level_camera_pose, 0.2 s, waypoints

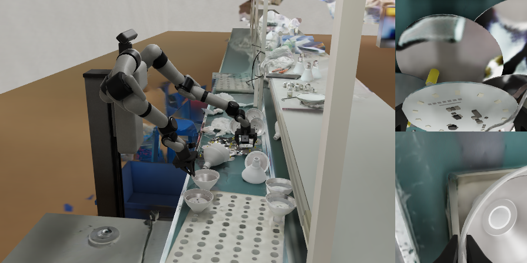R -21 756 1541, 36 93 8, 90 -33 -27, 6. L 272 842 2084, 8 98 18, -99 6 15, 76. Camera 879, 0 34 94, 100 0 0
R495689635536593508590467473006 L568711771508598518401506515076

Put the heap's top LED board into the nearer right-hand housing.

R495689635536593508590467473000 L567706772508598519401506514071
